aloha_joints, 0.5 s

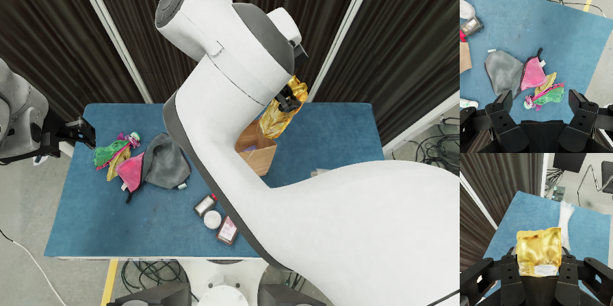R joints 17 -7 9 -112 -37 98 59, 516 -160 428, 19 -58 -79, -95 -32 1, 41. L joints -9 -25 18 -135 9 112 122, 419 332 350, 0 1 -100, -28 96 1, 72. Camera 182 -44 885, 39 2 -92, 2 -100 -2
[-0.165, -0.429, 0.314, -2.359, 0.148, 1.948, 2.138, 0.85, 0.290, -0.114, 0.163, -1.959, -0.640, 1.712, 1.035, 0.49]

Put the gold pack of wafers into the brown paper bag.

[-0.132, -0.472, 0.366, -2.386, 0.177, 1.931, 2.237, 0.85, 0.358, 0.038, 0.247, -1.793, -0.775, 1.501, 1.213, 0.02]
